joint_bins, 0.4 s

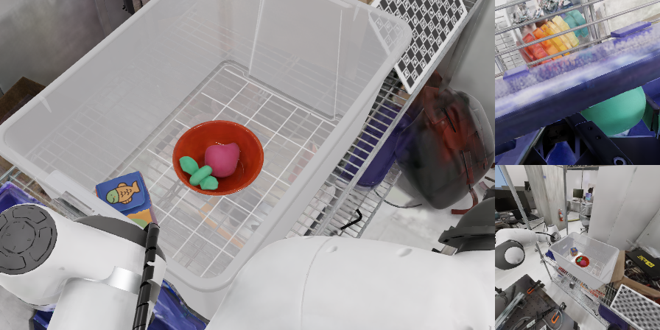R joints 33 79 -20 -44 12 132 127, 774 307 46, 24 -7 -97, 94 -23 25, 62. Camera 385 388 840, 34 -45 -83, -80 -60 0

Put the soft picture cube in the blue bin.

126 129 130 131 127 126 126 221
